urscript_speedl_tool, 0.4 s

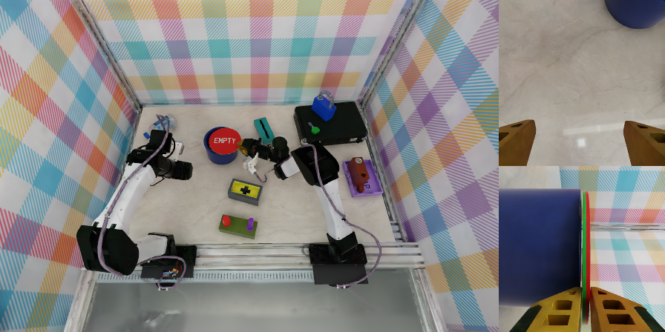R -53 869 605, -94 0 35, -1 -100 -1, 5. L -275 798 440, 4 93 37, 99 1 -12, 69. Camera 967, -1 87 50, 100 1 0

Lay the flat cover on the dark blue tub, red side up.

speedl(in_tool([0.000, 0.000, -0.006, 0.01, 0.00, 0.02]), a=5) # right
rq_move(129) # right
speedl(in_tool([0.000, 0.000, 0.000, 0.00, 0.00, 0.00]), a=5) # left
rq_move(67) # left
